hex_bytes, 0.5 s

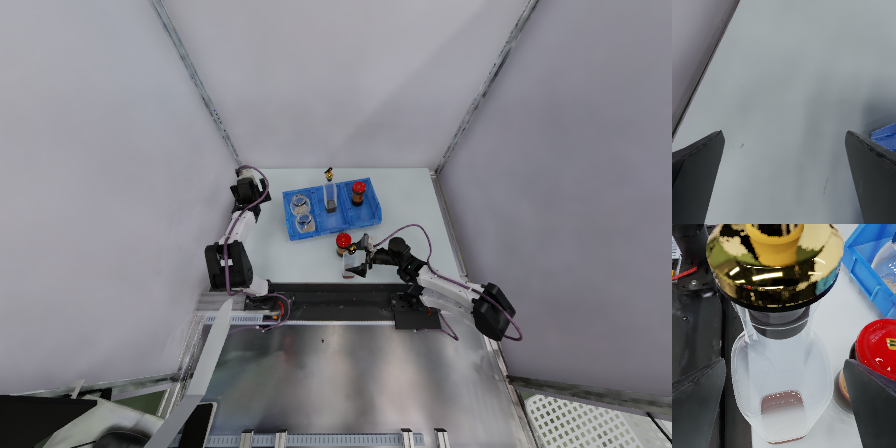R 52 808 329, -98 16 14, 14 -1 99, 87. L -373 784 626, -31 46 83, 94 1 35, 87. Camera 977, 0 86 52, 100 0 0

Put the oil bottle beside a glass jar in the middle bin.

7FF803800800800800006800800800800800800000
